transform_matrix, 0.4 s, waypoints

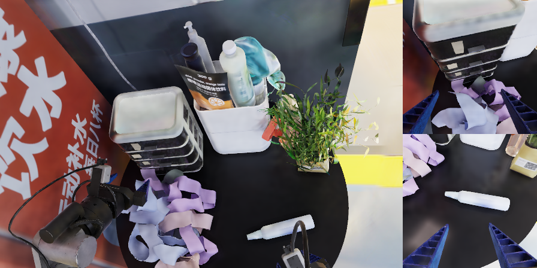R 268 -214 121, 62 38 -69, 51 -86 -1, 69. L 434 221 247, 79 -11 -60, -15 -99 -2, 103. Camera 158 -219 1063, 44 26 -86, 11 -96 -24
right matrix: 0.594 0.510 0.623 0.268 0.344 -0.860 0.377 -0.214 0.728 -0.010 -0.686 0.121; gripper: 0.069
left matrix: 0.590 -0.154 0.793 0.434 -0.107 -0.988 -0.112 0.221 0.800 -0.019 -0.599 0.247; gripper: 0.103

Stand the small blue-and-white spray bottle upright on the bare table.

right matrix: 0.541 0.718 0.438 0.287 0.556 -0.696 0.455 -0.209 0.631 -0.003 -0.776 0.111
